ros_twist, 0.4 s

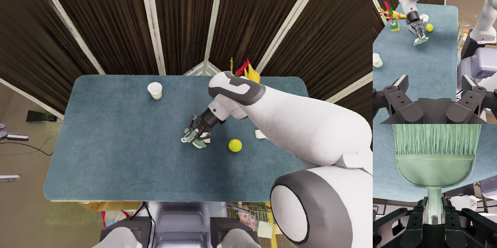R 444 -38 134, -50 66 -56, -79 -61 0, 21. L 292 378 439, 10 -71 -70, -99 -14 0, 85. Camera 224 -16 849, 37 -1 -93, 1 -100 1

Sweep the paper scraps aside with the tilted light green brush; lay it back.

right_twist: {linear: {x: 0.107, y: -0.097, z: -0.001}, angular: {x: 0.00, y: 0.00, z: -0.32}}
right_gripper: {position: 0.000}
left_twist: {linear: {x: 0.000, y: 0.000, z: 0.000}, angular: {x: 0.00, y: 0.00, z: 0.00}}
left_gripper: {position: 0.085}
